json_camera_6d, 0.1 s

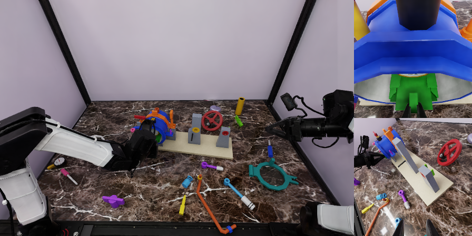R 320 36 592, -74 7 67, 66 -14 74, 24. L -111 104 748, 17 -17 97, 98 10 -16, 8. Camera 634, -2 -76 -65
{"right": {"position": [0.320, 0.036, 0.592], "rotation": [-0.145, -0.988, -0.061, 0.659, -0.142, 0.738], "gripper": 0.024}, "left": {"position": [-0.111, 0.104, 0.748], "rotation": [0.069, -0.981, -0.183, 0.983, 0.098, -0.158], "gripper": 0.008}}

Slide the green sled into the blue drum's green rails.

{"right": {"position": [0.320, 0.036, 0.592], "rotation": [-0.145, -0.988, -0.061, 0.658, -0.142, 0.739], "gripper": 0.024}, "left": {"position": [-0.108, 0.099, 0.756], "rotation": [0.072, -0.981, -0.179, 0.981, 0.102, -0.165], "gripper": 0.000}}
